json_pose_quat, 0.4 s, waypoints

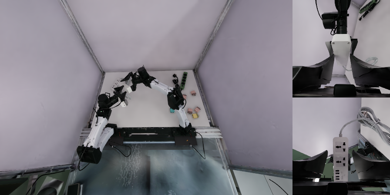R 333 194 276, -1 97 -25, -32 -24 -92, 83. L 272 188 297, 65 -76 -2, -29 -22 -93, 49. Camera -190 -9 958, 50 3 -86, 0 -100 -4
{"right": {"position": [0.333, 0.194, 0.276], "rotation": [0.605, -0.779, 0.125, 0.105], "gripper": 0.083}, "left": {"position": [0.272, 0.188, 0.297], "rotation": [0.119, -0.369, 0.611, -0.690], "gripper": 0.049}}

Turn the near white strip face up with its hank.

{"right": {"rotation": [0.604, -0.780, 0.124, 0.106], "gripper": 0.042}, "left": {"position": [0.272, 0.188, 0.299], "rotation": [0.123, -0.370, 0.612, -0.688], "gripper": 0.030}}
